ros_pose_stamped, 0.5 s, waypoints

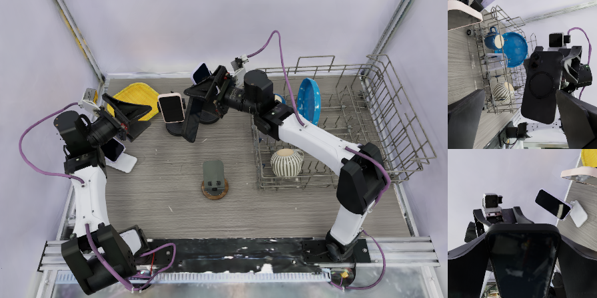R 360 116 330, 48 87 -11, 22 -25 -94, 76. L 315 258 309, 76 -65 -8, -14 -28 95, 87. Camera -173 32 968, 50 1 -87, -1 -100 -1
right_pose: {position: {x: 0.3601, y: 0.1158, z: 0.3298}, orientation: {x: -0.743, y: 0.070, z: -0.268, w: 0.610}}
right_gripper: {position: 0.0760}
left_pose: {position: {x: 0.3148, y: 0.2576, z: 0.3085}, orientation: {x: 0.708, y: 0.200, z: 0.374, w: 0.564}}
left_gripper: {position: 0.0870}

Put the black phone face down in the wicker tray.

right_pose: {position: {x: 0.4287, y: 0.1731, z: 0.3158}, orientation: {x: -0.634, y: 0.079, z: -0.163, w: 0.752}}
right_gripper: {position: 0.0353}
left_pose: {position: {x: 0.3324, y: 0.2134, z: 0.3085}, orientation: {x: 0.709, y: 0.148, z: 0.278, w: 0.631}}
